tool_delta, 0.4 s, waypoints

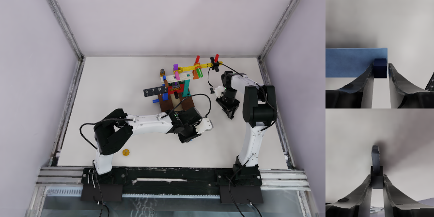R 350 971 511, 7 99 -9, 82 -1 57, 16. L 113 929 360, 48 87 9, 23 -3 -97, 18. Camera 990, -1 87 49, 100 1 0

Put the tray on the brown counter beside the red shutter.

R500499499500500500484 L501501504499501502482
